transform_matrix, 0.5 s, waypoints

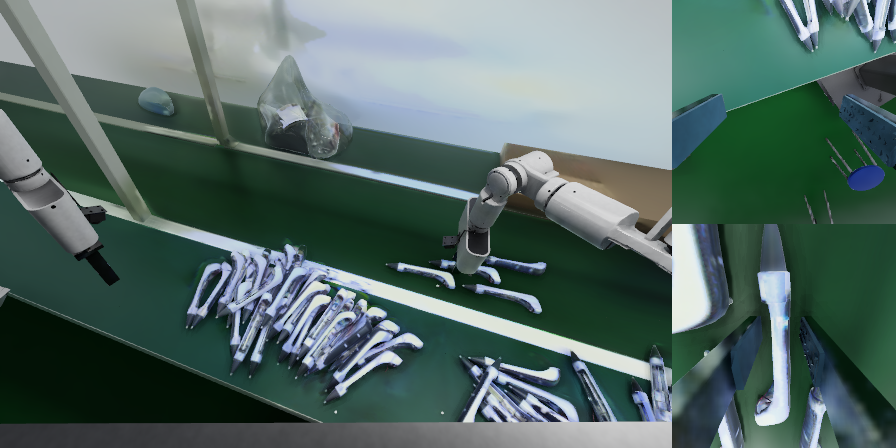R 573 -330 18, 14 -5 -99, 95 -26 15, 30. L 411 430 237, -6 -3 -100, -63 -78 6, 94. Base. Camera 59 -1 709, 69 -1 -72, 0 -100 1
right matrix: 0.263 0.955 0.139 0.573 0.965 -0.259 -0.048 -0.330 -0.010 0.147 -0.989 0.018; gripper: 0.030
left matrix: 0.776 -0.628 -0.055 0.411 -0.630 -0.776 -0.028 0.430 -0.025 0.056 -0.998 0.237; gripper: 0.094
base: 0.000 0.000 0.000

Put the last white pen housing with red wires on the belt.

right matrix: 0.262 0.955 0.140 0.571 0.965 -0.258 -0.051 -0.329 -0.013 0.148 -0.989 0.038
left matrix: 0.777 -0.627 -0.055 0.411 -0.629 -0.777 -0.027 0.430 -0.026 0.056 -0.998 0.237
